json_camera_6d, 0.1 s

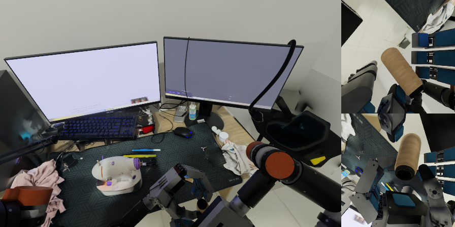R 116 329 532, -12 -7 99, 94 -32 9, 68, tips -100 -54 143, -118 -138 144, -90 -153 141, -64 -171 138. L 101 297 522, 72 69 2, 52 -56 65, 24, tips -99 65 136, -98 113 134, -62 112 121, -34 124 113. Base. Camera 743, -1 -75 -66
{"right": {"position": [0.116, 0.329, 0.532], "rotation": [-0.311, -0.945, -0.103, 0.943, -0.320, 0.090], "gripper": 0.068, "thumb": [-0.100, -0.054, 0.143], "index": [-0.118, -0.138, 0.144], "middle": [-0.090, -0.153, 0.141], "ring": [-0.064, -0.171, 0.138]}, "left": {"position": [0.101, 0.297, 0.522], "rotation": [-0.461, 0.456, 0.761, 0.516, -0.560, 0.648], "gripper": 0.024, "thumb": [-0.099, 0.065, 0.136], "index": [-0.098, 0.113, 0.134], "middle": [-0.062, 0.112, 0.121], "ring": [-0.034, 0.124, 0.113]}, "base": [0.000, 0.000, 0.000]}

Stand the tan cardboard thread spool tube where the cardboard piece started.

{"right": {"position": [0.115, 0.326, 0.535], "rotation": [-0.310, -0.945, -0.102, 0.943, -0.320, 0.090], "gripper": 0.069, "thumb": [-0.100, -0.054, 0.142], "index": [-0.118, -0.138, 0.144], "middle": [-0.089, -0.153, 0.141], "ring": [-0.064, -0.171, 0.138]}, "left": {"position": [0.101, 0.297, 0.522], "rotation": [-0.462, 0.456, 0.761, 0.516, -0.560, 0.648], "gripper": 0.023, "thumb": [-0.100, 0.065, 0.136], "index": [-0.098, 0.113, 0.134], "middle": [-0.062, 0.112, 0.121], "ring": [-0.035, 0.125, 0.114]}, "base": [0.000, 0.000, 0.000]}
